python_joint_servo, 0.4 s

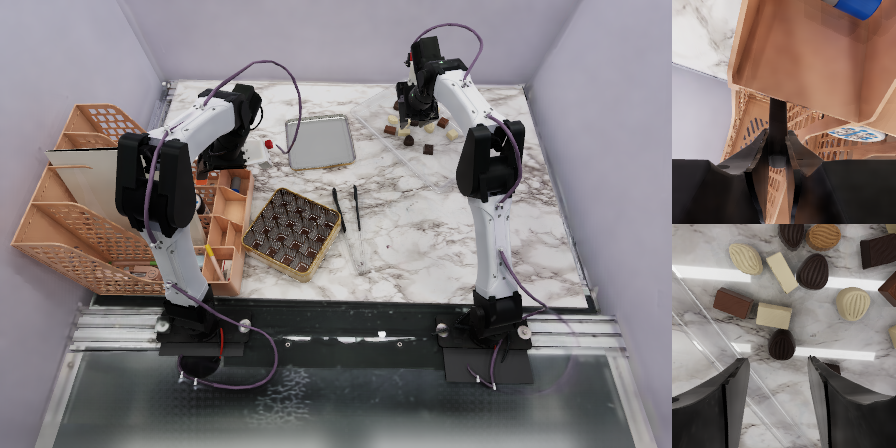R joints 14 139 130 -51 2 4, 551 -182 74, 49 8 -87, 14 -99 -1, 46. L joints -13 109 85 -64 -26 61, 357 339 110, 12 44 -89, -94 -25 -25, 13. Camera -189 15 839, 48 1 -88, 2 -100 0
right.servo_j([0.236, 2.434, 2.272, -0.884, 0.036, 0.070])
right.gripper.move(0.046)
left.servo_j([-0.221, 1.897, 1.476, -1.111, -0.459, 1.064])
left.gripper.move(0.013)

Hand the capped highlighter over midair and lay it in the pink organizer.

right.servo_j([0.236, 2.434, 2.269, -0.884, 0.036, 0.070])
left.servo_j([-0.223, 1.896, 1.438, -1.083, -0.464, 1.062])
left.gripper.move(0.000)
